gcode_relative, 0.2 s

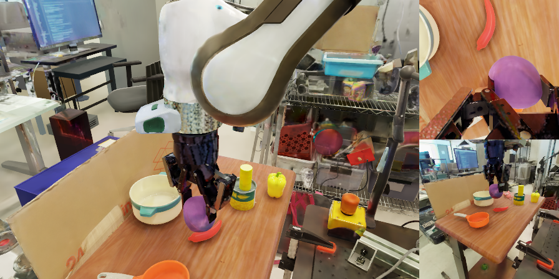R 512 58 130, -3 0 -100, -97 24 3, 54. Camera 318 422 486, 38 -80 -46, -90 -43 0

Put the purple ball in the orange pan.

G91 G1 X4.3 Y40.3 Z-17.5 A-0.2 B0.3 C-1.9 S14.3
